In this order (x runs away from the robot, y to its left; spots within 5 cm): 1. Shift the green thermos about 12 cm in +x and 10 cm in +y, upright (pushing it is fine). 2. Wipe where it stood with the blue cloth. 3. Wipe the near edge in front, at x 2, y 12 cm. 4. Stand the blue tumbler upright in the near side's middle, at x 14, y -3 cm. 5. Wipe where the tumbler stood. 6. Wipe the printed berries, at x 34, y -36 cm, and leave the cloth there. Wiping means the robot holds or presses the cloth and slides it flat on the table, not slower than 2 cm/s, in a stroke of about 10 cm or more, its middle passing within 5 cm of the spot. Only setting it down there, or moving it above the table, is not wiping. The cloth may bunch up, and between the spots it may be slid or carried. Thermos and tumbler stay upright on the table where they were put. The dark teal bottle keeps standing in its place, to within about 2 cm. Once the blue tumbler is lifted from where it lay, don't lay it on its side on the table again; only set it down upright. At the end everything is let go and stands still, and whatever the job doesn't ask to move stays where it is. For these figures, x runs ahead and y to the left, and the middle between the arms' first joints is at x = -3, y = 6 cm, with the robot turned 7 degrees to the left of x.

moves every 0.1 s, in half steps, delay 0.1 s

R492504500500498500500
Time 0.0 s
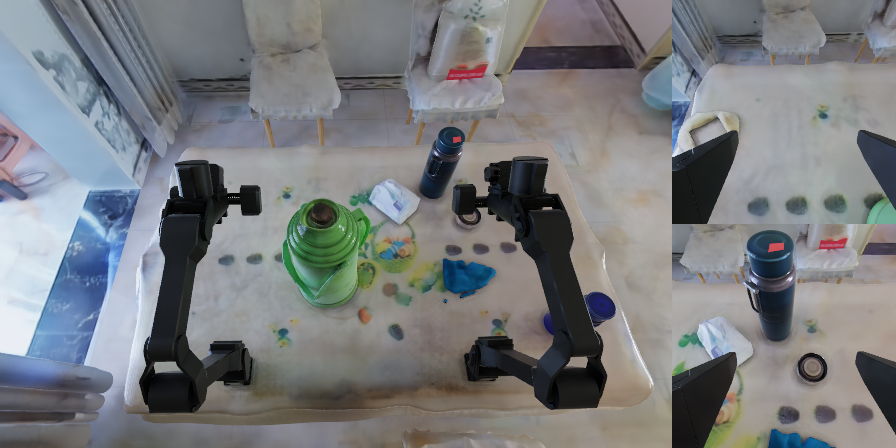C562 R589676364498566575600501502086 L439673364497565576600503501086

R468520502498490500500
R433538503498478500500
R400556497498468500500
R376572484496460499500
R360586468496456499500
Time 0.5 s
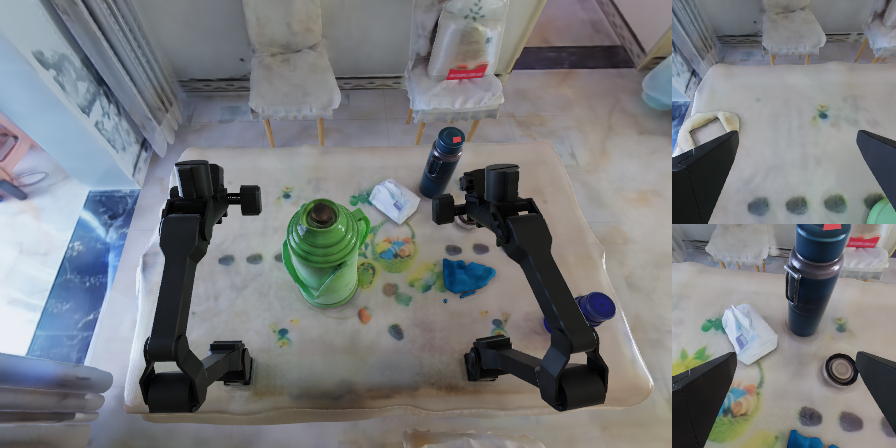C562 R570687363483568571598501522086 L439673364497565576600503501086

R352594447495452497500
R351598425495448497500
R362598405495448497500
R379596393495450497500
R401588387495452497500
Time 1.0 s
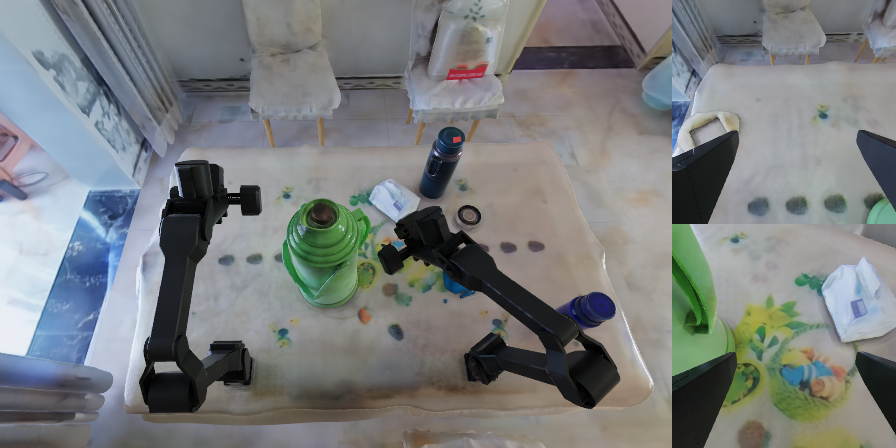C562 R535711343456572554578501562086 L439673364497565576600503501086

R424576391497458497500
R446562404498464499500
R466548426498472499500
R482528455500484500500
R493510481
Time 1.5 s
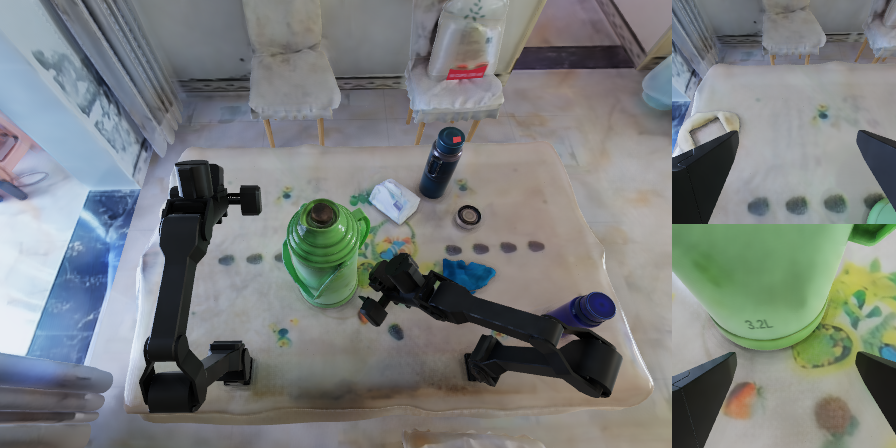C562 R523725322444574538558502581086 L439673364497565576600503501086

R497502497
hold
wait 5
R491506498503502505500 L492500500500498500500
R484516496507506511500 L484500500500494500500
R480522495510506514500 L479500499500494500500
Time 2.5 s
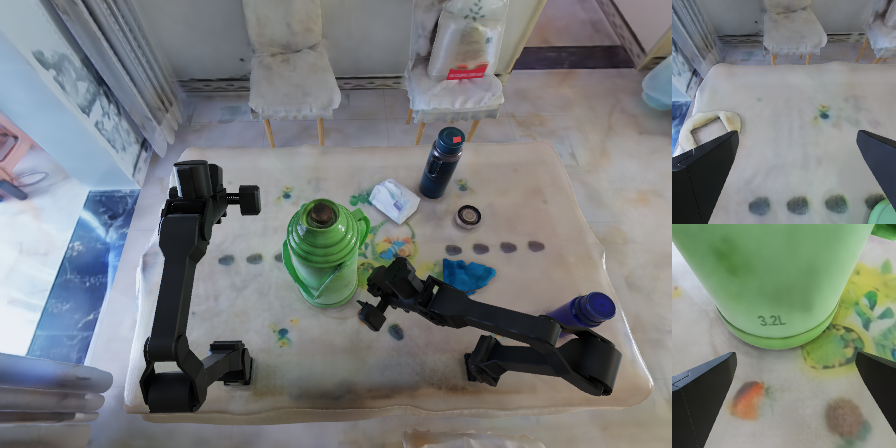C562 R521727321442570541559501581086 L437673364496565576600503503086

R481522497512508513500 L479500499500494500500
R489514499508504508500 L487500499
R489514499506504509500 L489500499500496500500
R485518498507506513500 L485500498500494500500
R478522495510506514500 L479500497500492500500
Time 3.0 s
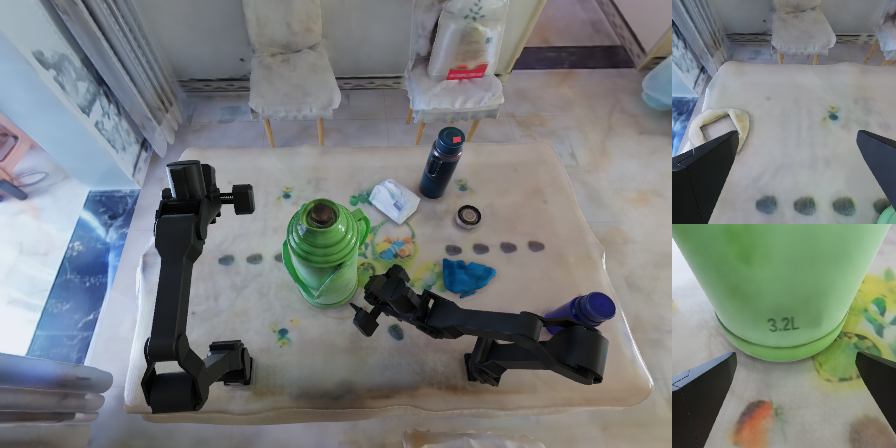C562 R517731321437560549562501578086 L433674364492565576600504507086

R481520499510508514500 L479500499500494500500
R489514497506504509500 L487498499
R486510503506504507500 L487498499500496500500
R481508513506504507500 L483498498500494500500
R477506516508504508500 L479500497500492498500
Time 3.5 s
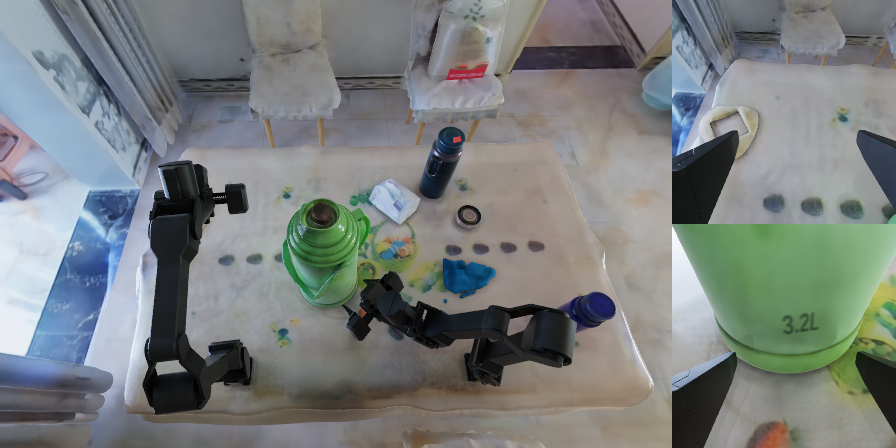C562 R512734322435551556565501576086 L429673364489565575599504512086

R479504516506504509500 L481500497502494500500
R480504518503504505500 L489498499
R481502521
R482500525502504500500
R484500525
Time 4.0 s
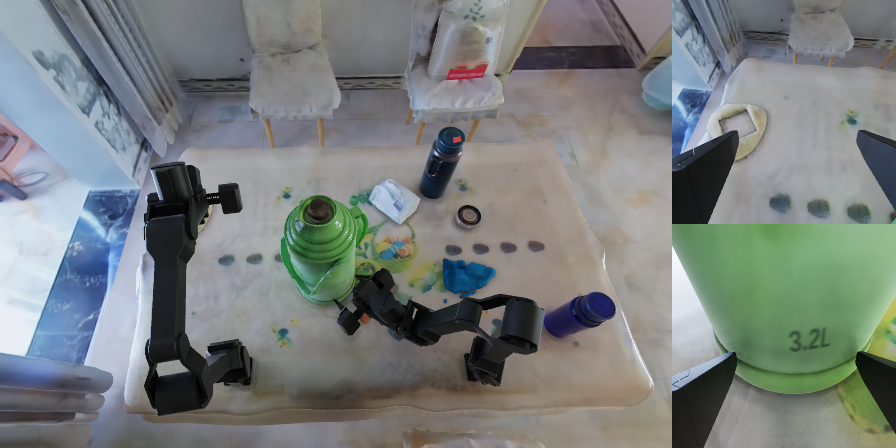C562 R507735326434547559567502574086 L426674363486565575599504515086

R484500525500504500500
R482498527
R482500525500504500500
R484500525502504500500
R484500525502504501500
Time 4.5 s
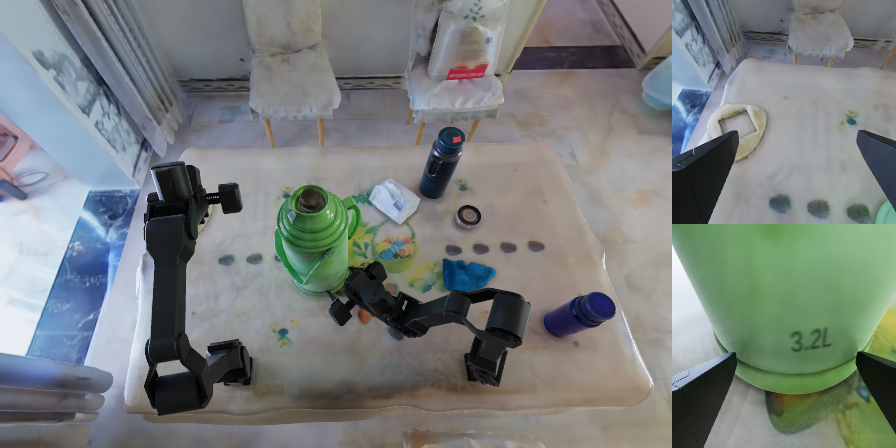C562 R503735332436547561569501572086 L426673363486564575599503515086

R482500527
R482500525500504500500
R482500525500506500500
R484500525
R484500525
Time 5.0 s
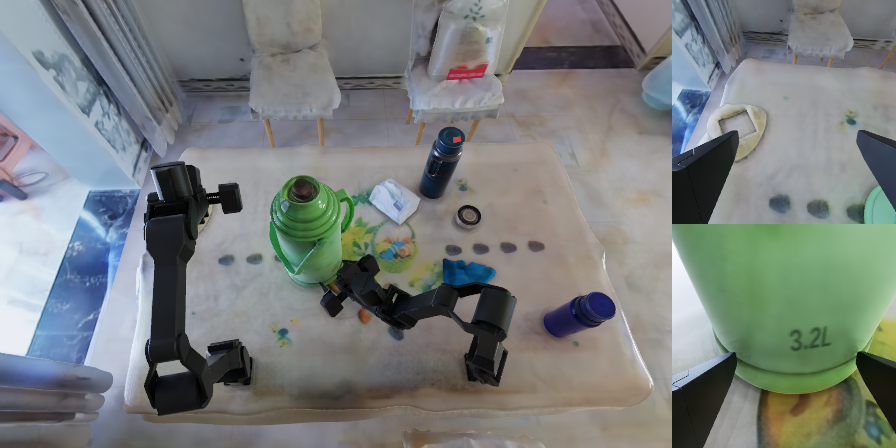C562 R498735338437546563571501570086 L426673363486564575599503515086

R484500525500504500500
R482502525
R482500525502504500500
R484500527502504501500
R484500525
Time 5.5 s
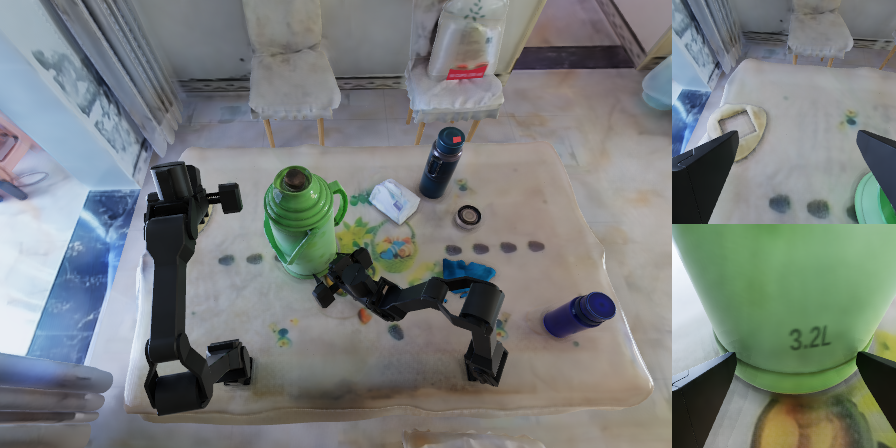C562 R493735344439545565573501568086 L426673363486564575599503515086

R484500525500504500500
R484500525
R482502525500504500500
R484502527
R484500525500504502500
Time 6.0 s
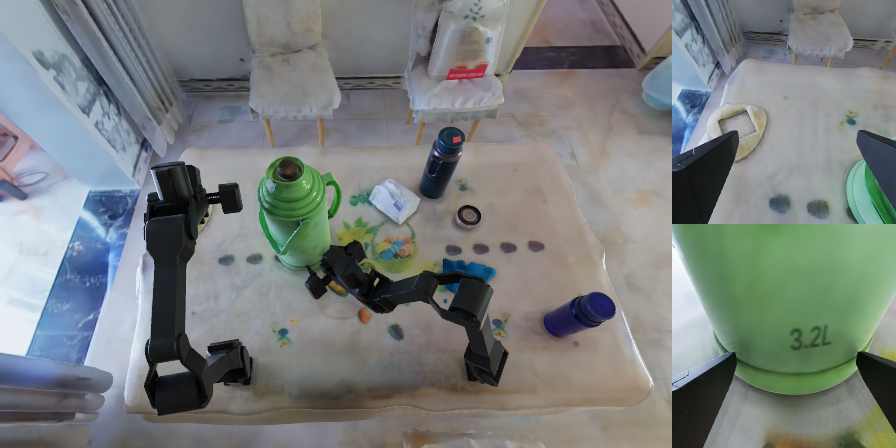C562 R489735350440545566575501567086 L426673363486564575599503515086

R484502525500504500500
R482502525500504500500
R487500520
R499494504497500495500
R508486492492498492500
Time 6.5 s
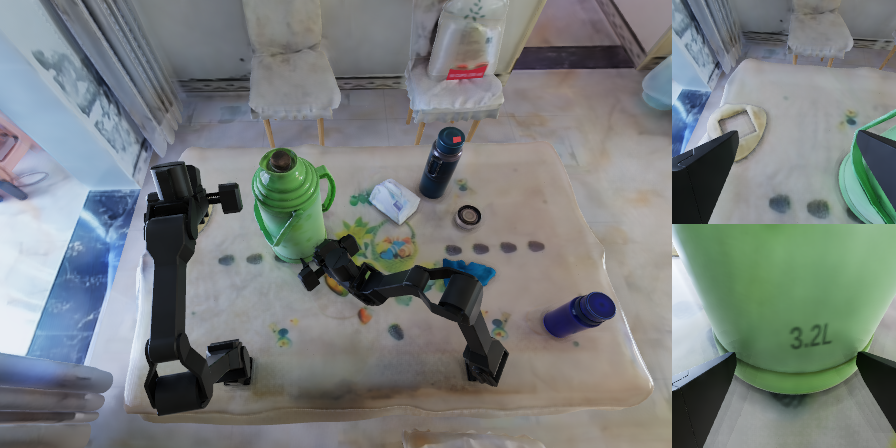C562 R486736354442546567576501565086 L426673363486564575599503515086

R511482487489496490500
R509484487492494492500
R509486487492494492500
R508488490492496494500
R506486490494496493500
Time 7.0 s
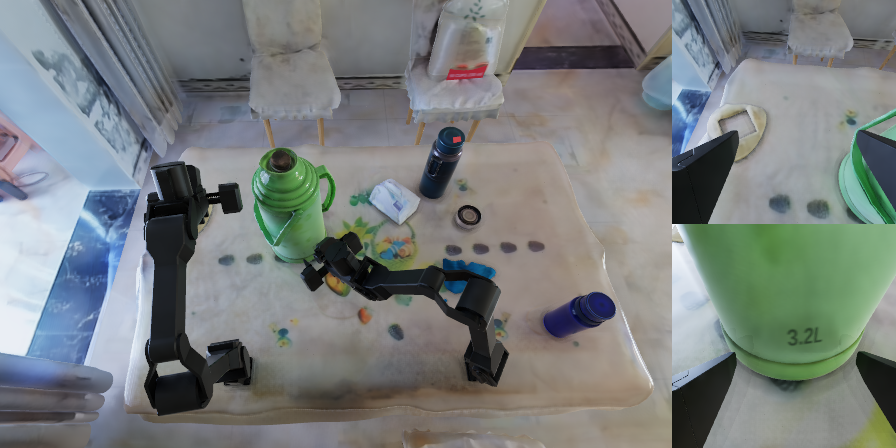C562 R489732351443555561573501568086 L426673363486564575599503515086

R506488490495496495500
R506488492495498495500
R507490494495498495500
R505494495497498497500
R503496495497498497500
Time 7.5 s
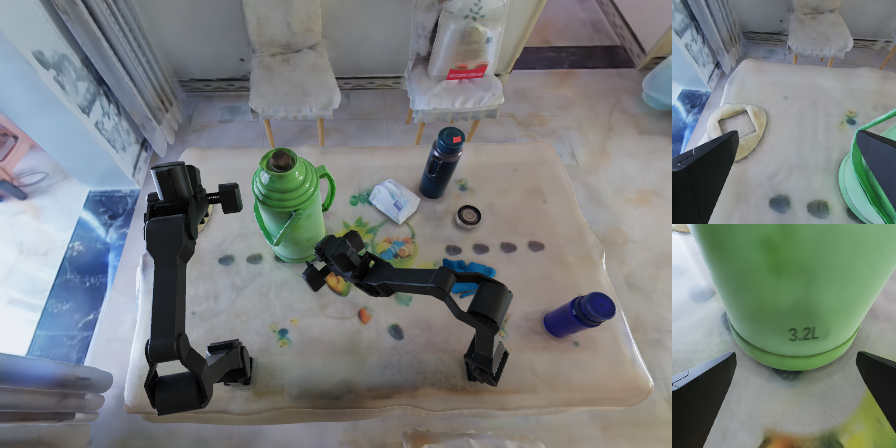C562 R490729350444560558572501569086 L426673363486564575599503515086

R502494493497498497500
R502492493495498497500
R505492495495498497500
R505492495497498497500
R505494497497498497500
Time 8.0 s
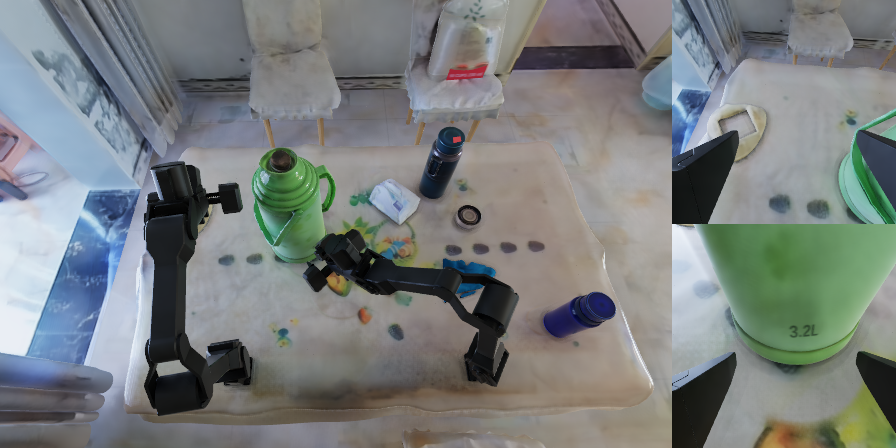C562 R491728348445563554571501570086 L426673363486564575599503515086

R503494495497498497500
R503494495497498497500
R505494495497498497500
R505494495495498495500
R503494495
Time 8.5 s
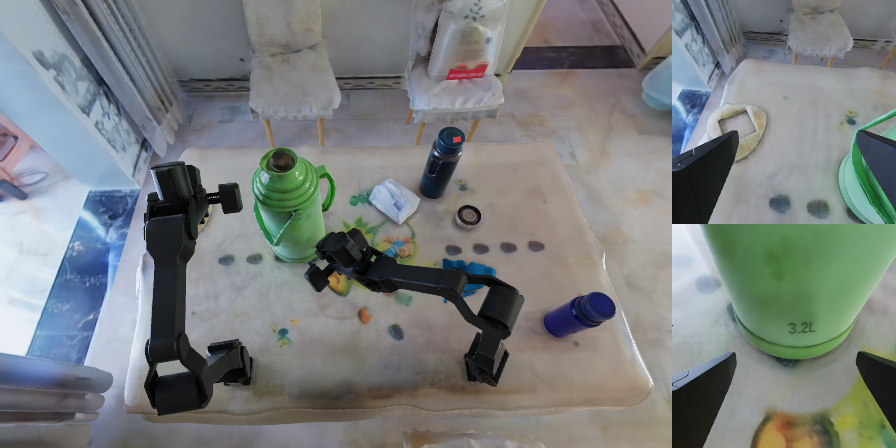C562 R492726347446567552570501571086 L426673363486564575599503515086

R501494498
hold
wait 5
R505502503498502500500
R524506512494510500500
R548508527487522499500
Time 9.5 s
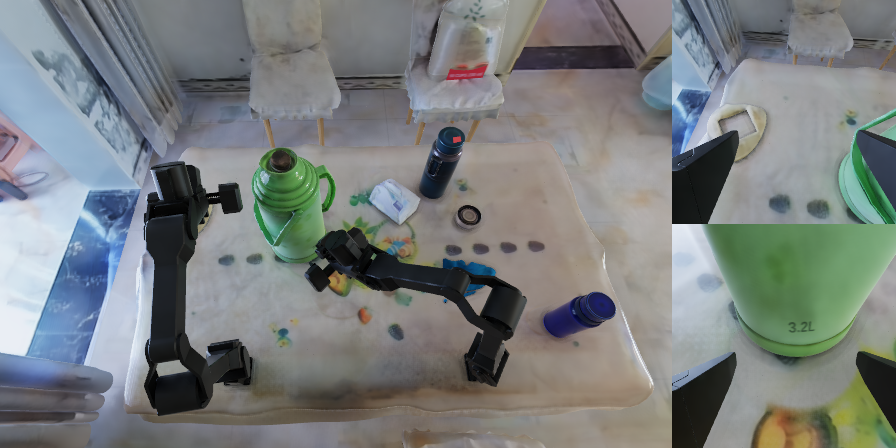C562 R494726348448568551571502570086 L426673363486564575599503515086

R574512537482536501500
R598516543477546500500
R619518544473556501500
R637518541471566501500
R649518534472572503500
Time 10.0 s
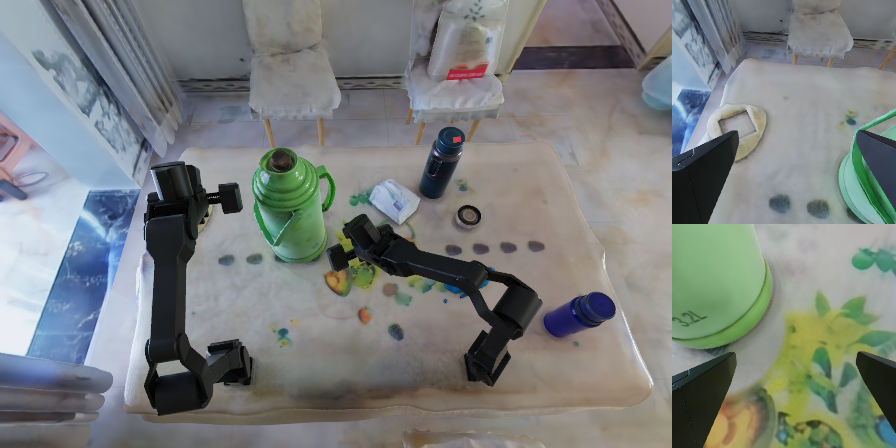C562 R519729358470579554594513533086 L426673363486564575599503515086

R660518521472578503500
R666514505472582505500
R669512489474586505500
R663510476476586504500
R657508461478586502500
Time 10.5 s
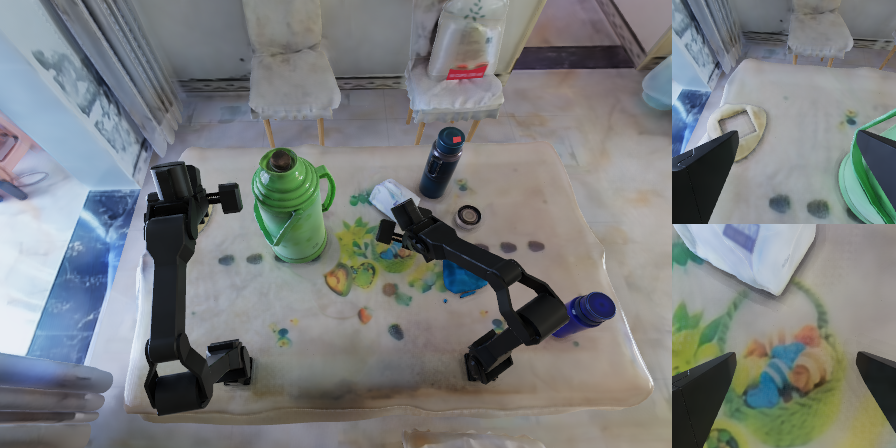C562 R560731358505590544590515459086 L426673363486564575599503515086

R646504450482584501500
R631502439484580500500
R614498436487574499500
R595496436489566499500
R578496441491556498500
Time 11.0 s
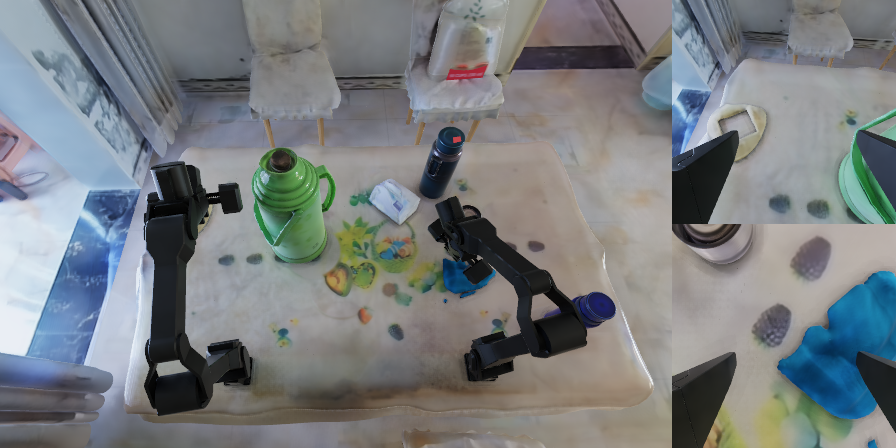C562 R591731343528594520544505410086 L426673363486564575599503515086

R559496450493546498500
R540496463495532497500
R523498476498520499500
R510500489498508500500
hold
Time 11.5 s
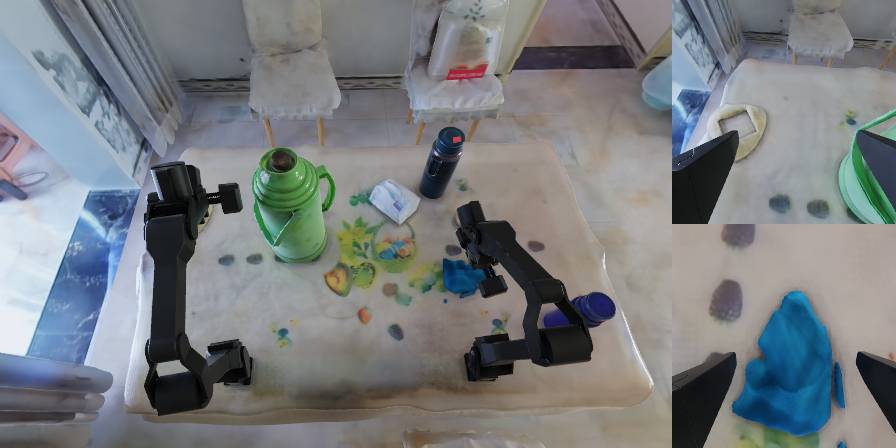C562 R600730335533594509520502402086 L426673363486564575599503515086

hold
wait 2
R500516502
R503548503500502500500
R504574501
R503564497498504500500
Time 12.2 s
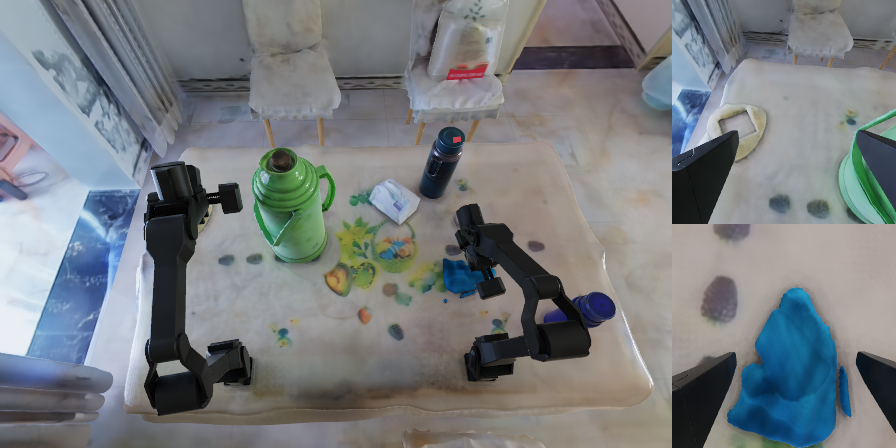C562 R600738336533594508519501402086 L426673363486564575599503515086

R501532498
R502506500
hold
hold
hold
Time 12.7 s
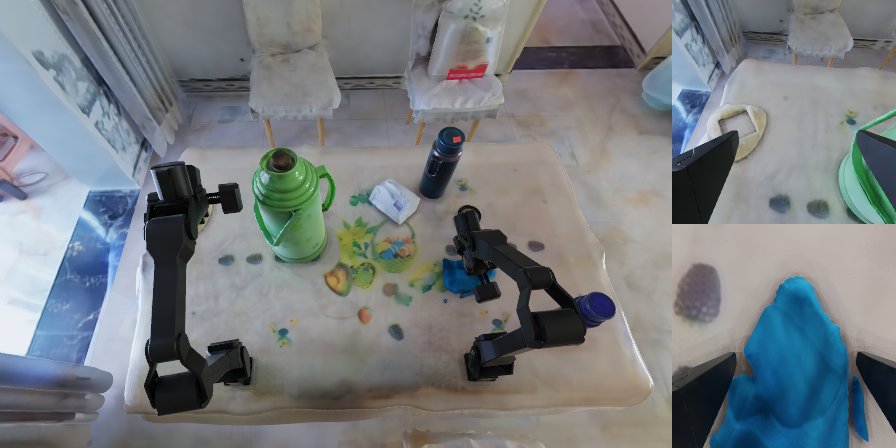C562 R600742335533594507518501402086 L426673363486564575599503515086

hold
R500500500500500500495
R500502500500500500495
R500500500500500500494
R500500500500500500494
R500500500500500500495
R500500500500500500494
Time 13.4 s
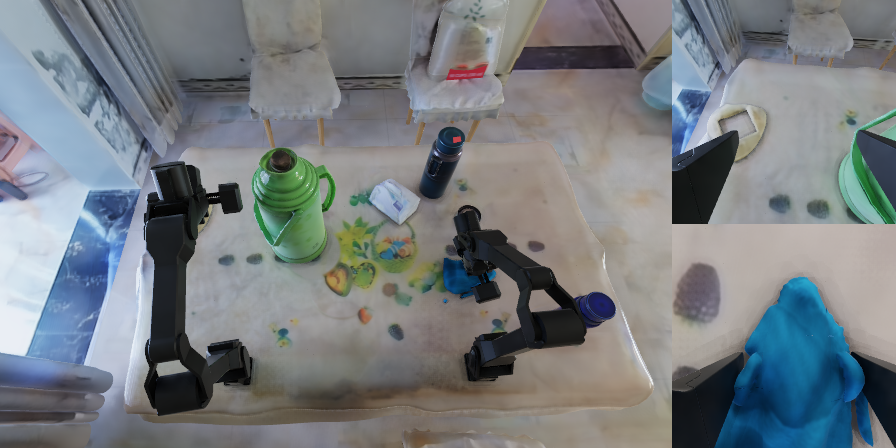C562 R600742335533594507518501402075 L426673363486564575599503515086

R500500500500500500495
R500500500500500500494
R500500500500500500494
R500500500500500500495
R500500500500500500507
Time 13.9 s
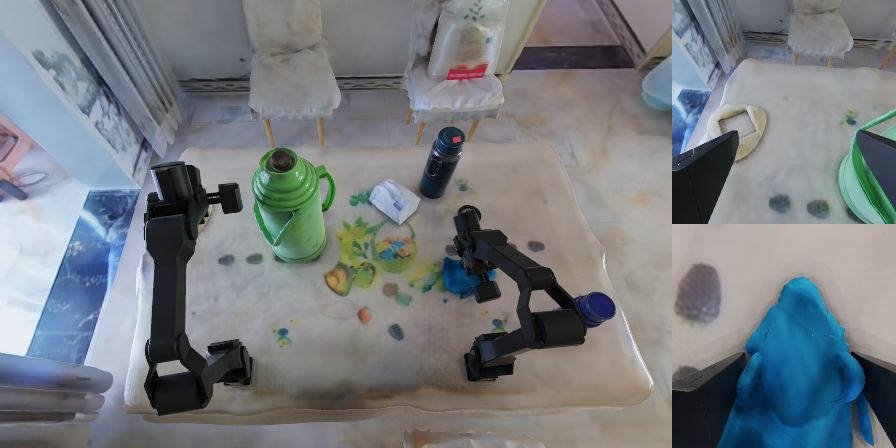C562 R600742335533594507518501402073 L426673363486564575599503515086

hold
hold
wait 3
R488502501500494500500
R476502504500490500500
R468502504500488500500
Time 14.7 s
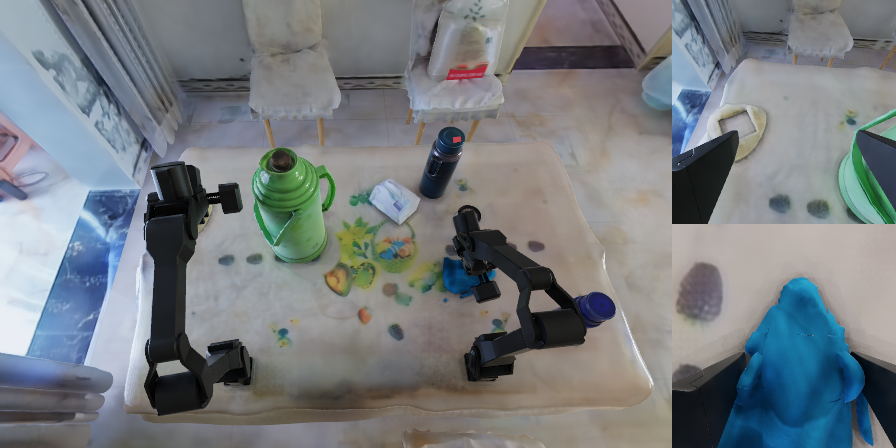C562 R599741336534594509521501402073 L426673363486564575599503515086

R468502502500490500500
R469502502498490500500
R470504504498490500500
R470502504500490502500
R472502503500490502500
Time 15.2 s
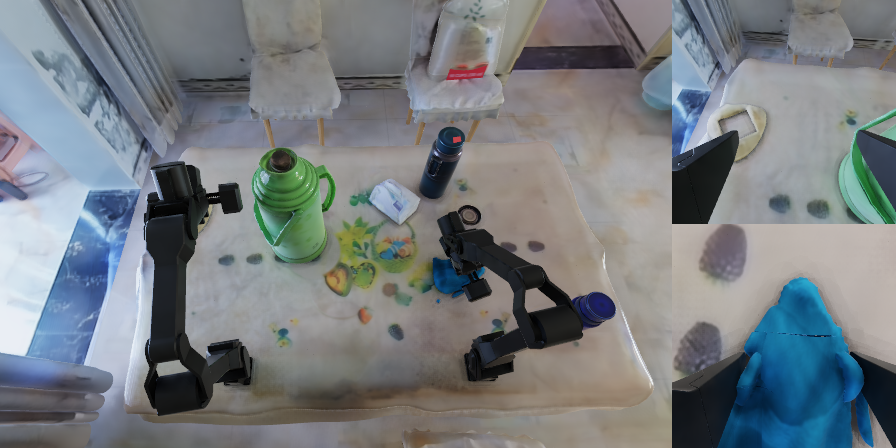C562 R592741337534593512530501405073 L426673363486564575599503515086

R471504501498490500500
R469504502498490500500
R468502502498488500500
R468502502498488500500
R469502502498488500500
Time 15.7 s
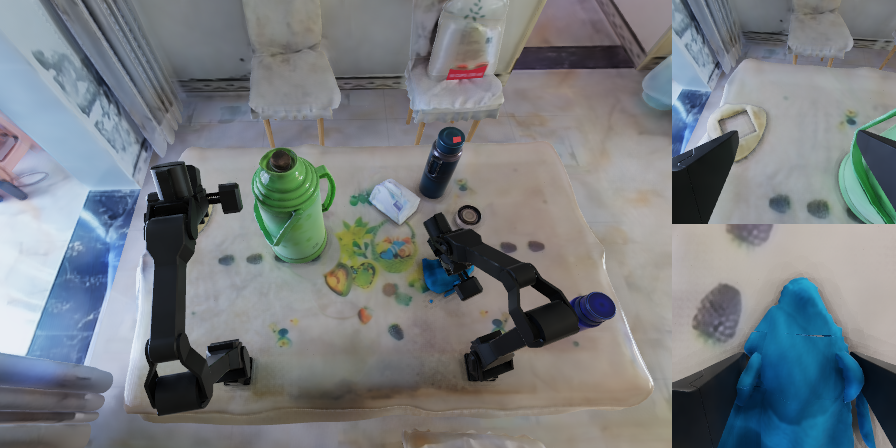C562 R585741338532594515538501408073 L426673363486564575599503515086

R469502502500490500500
R468502502500490502500
R470502504498490500500
R470502504498490500500
R469502502500488500500
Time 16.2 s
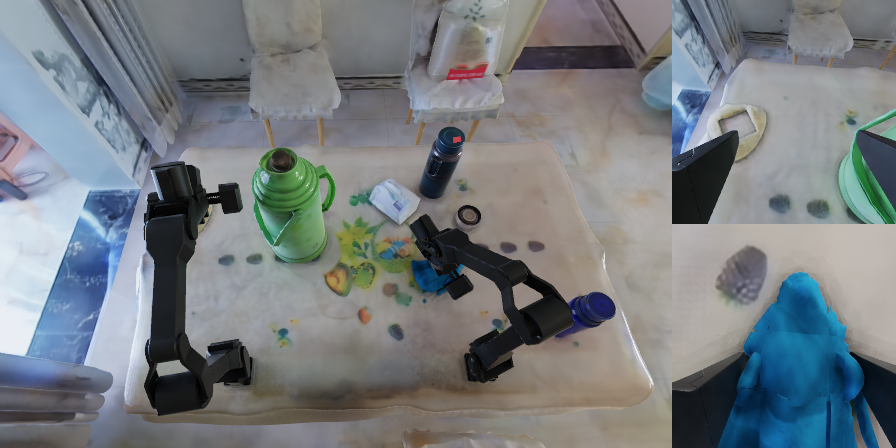C562 R578741339531594517546501411073 L426673363486564575599503515086

R469502502500488500500
R470502504498490500500
R470502504498490500500
R468502502499488502494
R470498504500488500494
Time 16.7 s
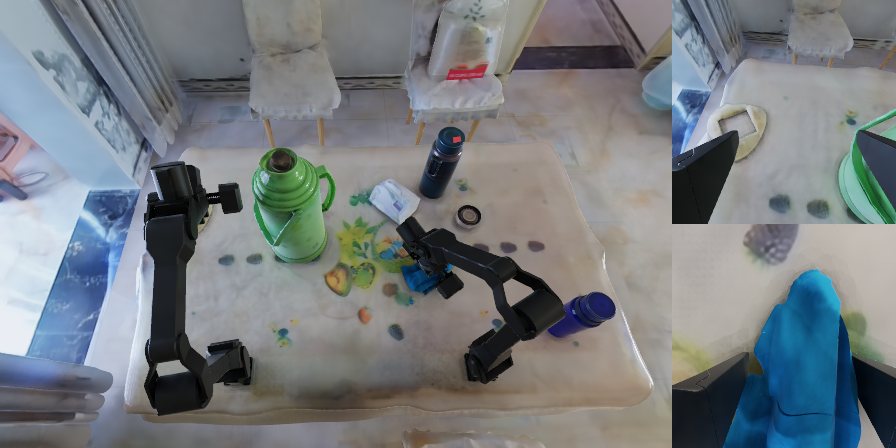C562 R570742339528594519555500416067 L426673363486564575599503515086

R472498505502490500495
R472500505500490500495
R472500505500490500494
R469498506502490500500
R468498504502490500500
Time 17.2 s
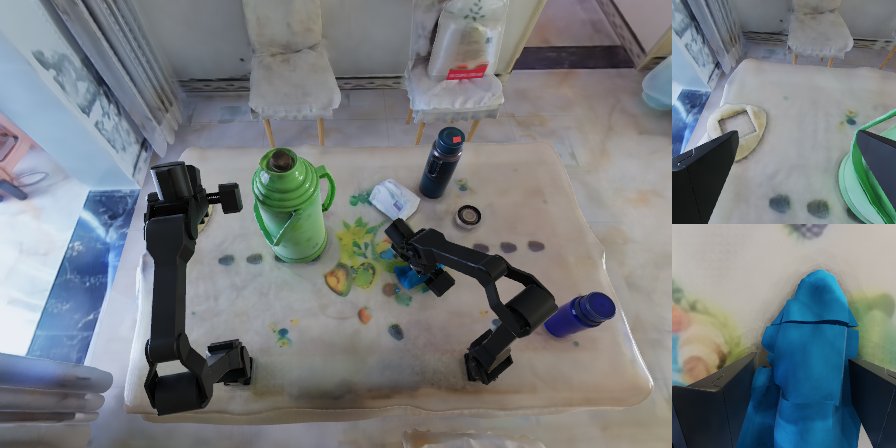C562 R563742341526594522562501422055 L426673363486564575599503515086

R470500504500490500500
R470500504500490500500
R470500504500488500500
R470500504500488500500
R472500505500490500500
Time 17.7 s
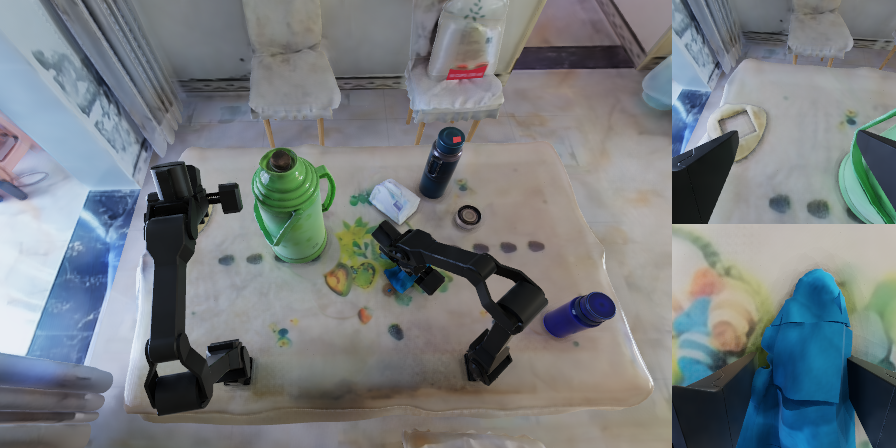C562 R556742342525594524569501428055 L426673363486564575599503515086

R470500504500490500500
R470498504500490500500
R470498504500488500500
R470500504500490500500
R468500504500490500500
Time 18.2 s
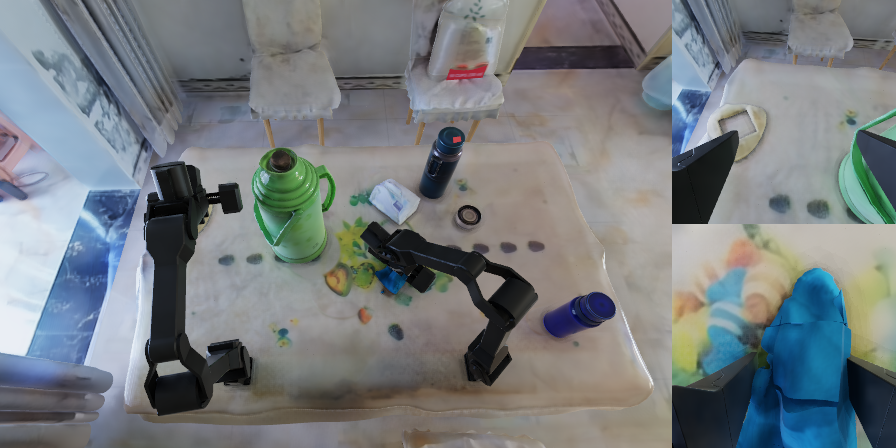C562 R548742343522594526575500434055 L426673363486564575599503515086

R468500504500490500500
R470498504500488500500
R472500503500490500500
R470500504500490500500
R470500504500490500500
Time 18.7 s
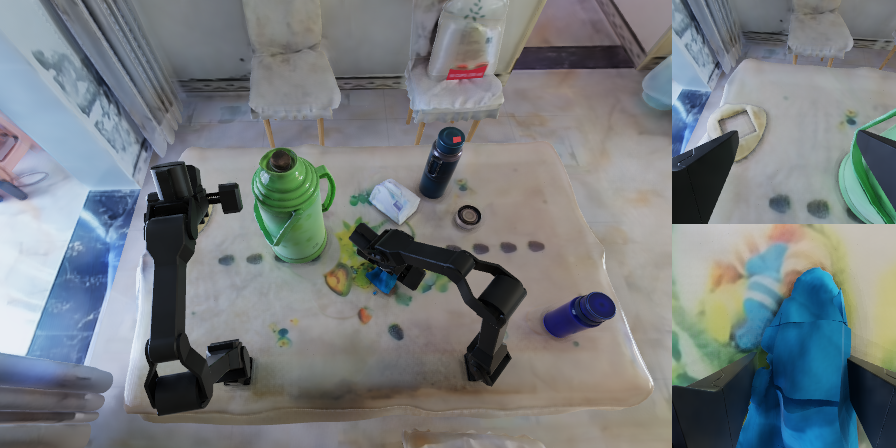C562 R541742343520594528581500441055 L426673363486564575599503515086

R470498504500488500500
R470500504500490500500
R470500504500490500500
R470500504500490500500
R470498504500490500500
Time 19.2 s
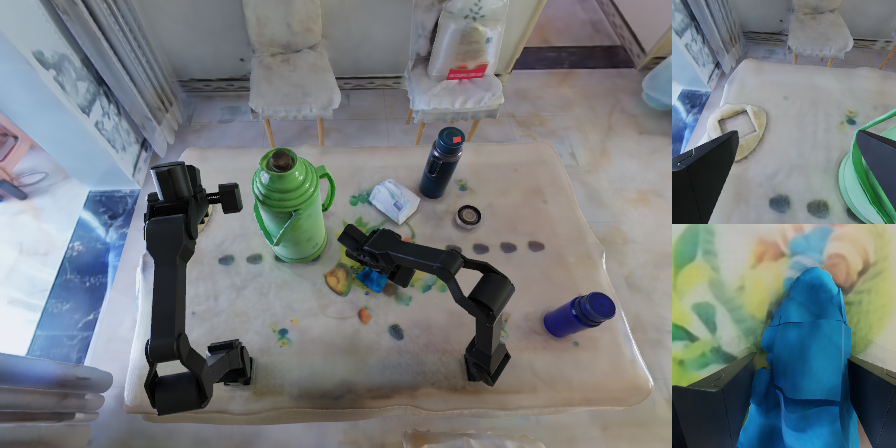C562 R534742344517594530586500449055 L426673363486564575599503515086

R470498504500490500500
R470498504500488500500
R469500502500488500500
R469500502500490500500
R469500502500490500500
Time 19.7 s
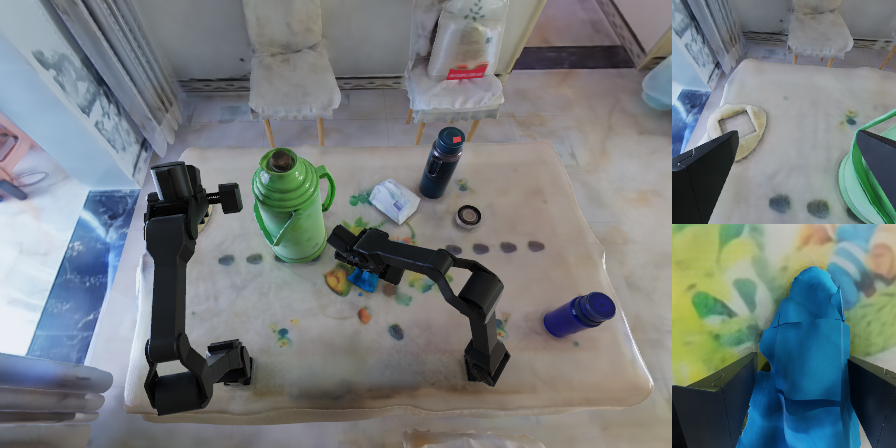C562 R526742345515594531590500457055 L426673363486564575599503515086

R469498502500488500500
R469498502500490502500
R469498502500490502500
R470500497500490500500
R470498495502488500500
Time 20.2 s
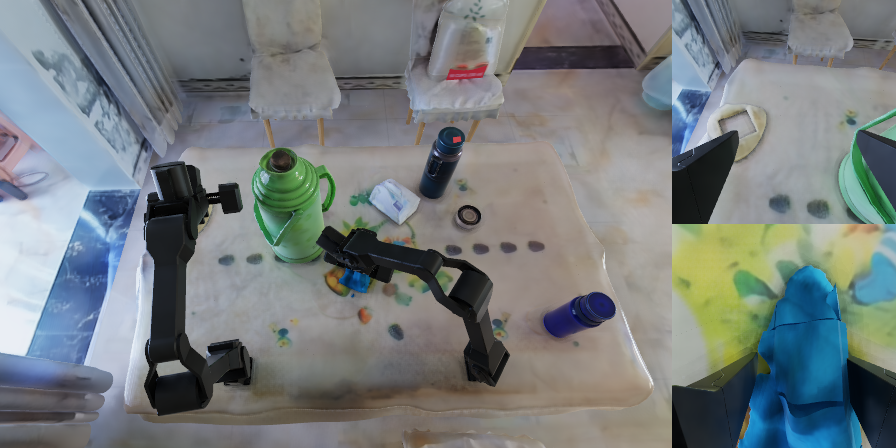C562 R519742345511594532594501465055 L426673363486564575599503515086

R471498493502488500500
R472498495500490500500
R470498495500490500500
R469498493500490500500
R469498493500488500500
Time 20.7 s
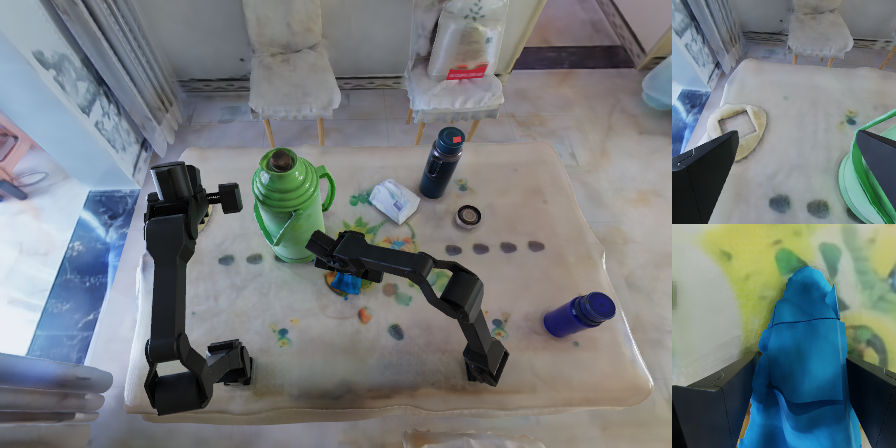C562 R512742343508594533597500474055 L426673363486564575599503515086

R471500493500490500500
R475500490500492500500
R474500486500494500500
R473500484500494500500
R474498486500494500500
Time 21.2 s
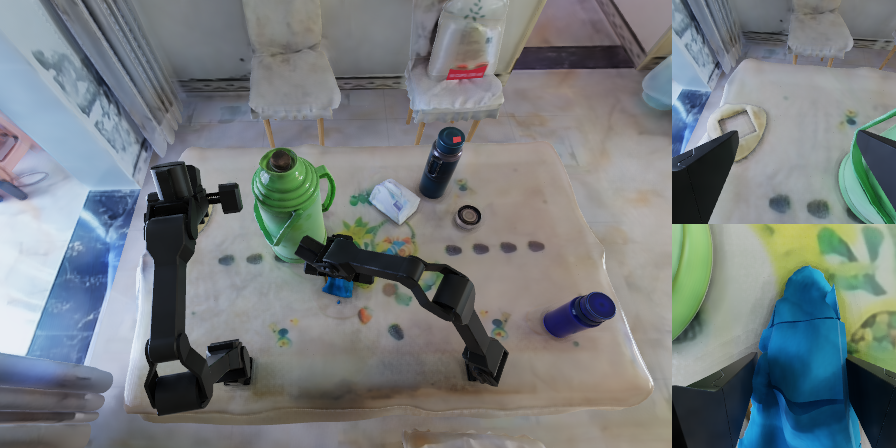C562 R505742340506594533598500482055 L426673363486564575599503515086

R475498484500494500500
R475500484500494500500
R475500484500494500500
R473500484500494502500
R479500481
